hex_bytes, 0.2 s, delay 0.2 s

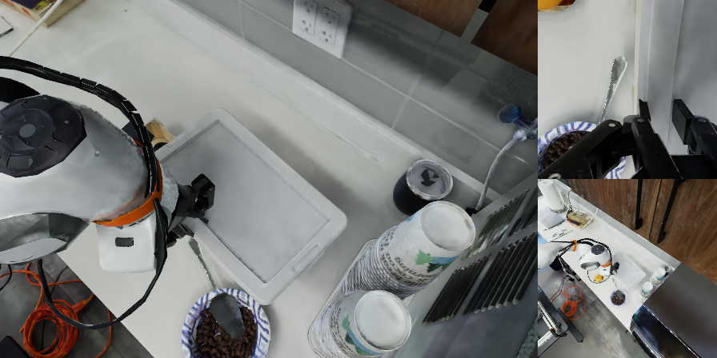R -121 551 201, 15 98 15, 69 -21 69, 27. Camera 707, 0 89 46, 100 0 0

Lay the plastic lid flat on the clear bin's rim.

7FC7FB8347FF80A7FEFED
